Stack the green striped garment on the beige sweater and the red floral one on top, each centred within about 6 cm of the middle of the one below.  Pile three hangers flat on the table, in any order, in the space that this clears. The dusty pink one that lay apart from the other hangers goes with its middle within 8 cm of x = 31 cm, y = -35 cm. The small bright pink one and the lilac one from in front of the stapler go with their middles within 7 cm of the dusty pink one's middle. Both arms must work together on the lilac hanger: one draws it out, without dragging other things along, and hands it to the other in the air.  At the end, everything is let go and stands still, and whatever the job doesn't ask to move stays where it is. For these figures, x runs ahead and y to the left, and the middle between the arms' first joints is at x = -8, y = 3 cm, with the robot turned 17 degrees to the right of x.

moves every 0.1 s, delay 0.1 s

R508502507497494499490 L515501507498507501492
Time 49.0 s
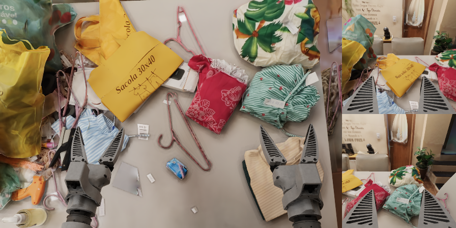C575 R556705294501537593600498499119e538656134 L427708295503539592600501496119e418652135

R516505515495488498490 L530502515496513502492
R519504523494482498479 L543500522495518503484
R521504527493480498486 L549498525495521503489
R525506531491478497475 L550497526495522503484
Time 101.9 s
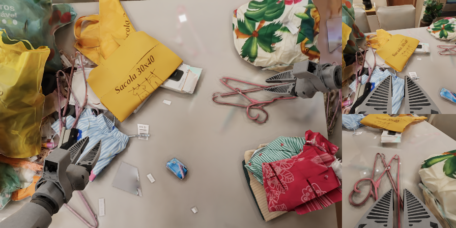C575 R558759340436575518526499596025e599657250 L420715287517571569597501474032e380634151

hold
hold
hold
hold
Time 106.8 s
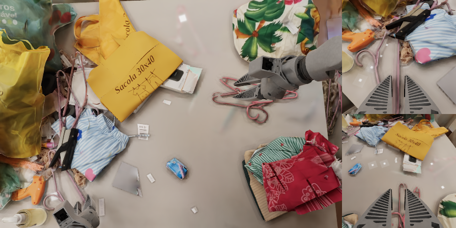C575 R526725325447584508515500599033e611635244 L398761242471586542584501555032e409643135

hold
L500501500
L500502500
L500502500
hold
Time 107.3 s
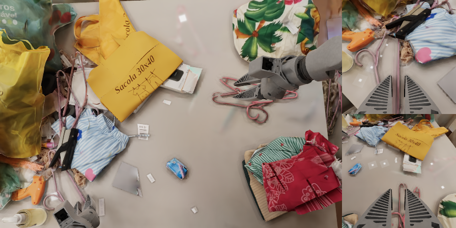C575 R526725325447584508515500599033e611635244 L398762242471586542584501555032e409644135

L500502500
hold
hold
L500501500
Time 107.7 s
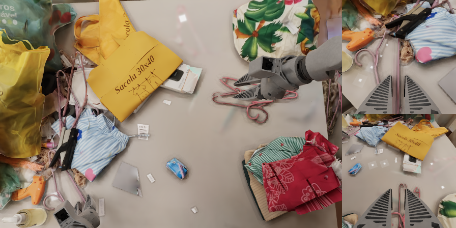C575 R526725325447584508515500599033e611635244 L398762242471586542584501555032e409644135

L500501500500500500467
L500500500500500500467
L500500500500500500486
hold
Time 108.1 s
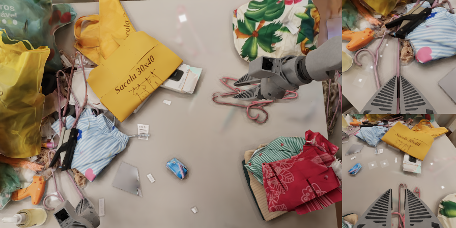C575 R526725325447584508515500599033e611635244 L398762242471586542584501555003e409644135

hold
hold
L505500494500499500497
L510499487500497500497
L512500481499496499497
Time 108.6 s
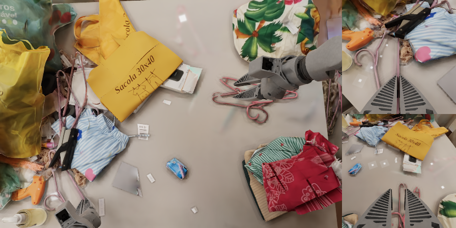C575 R526725325447584508515500599033e611635244 L400762241471586542583501556003e410643134

L512499480499496499497
L512499481499497500497
L512499480500497500497
L512499479
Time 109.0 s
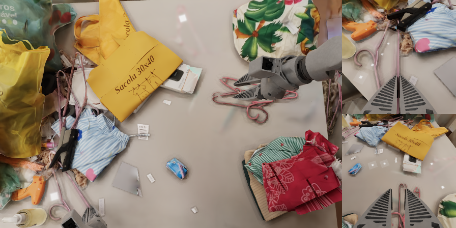C575 R526725325447584508515500599033e611635244 L405762234470586541581501559003e414638132

L510500479
L509500481
L505501487
L504501490
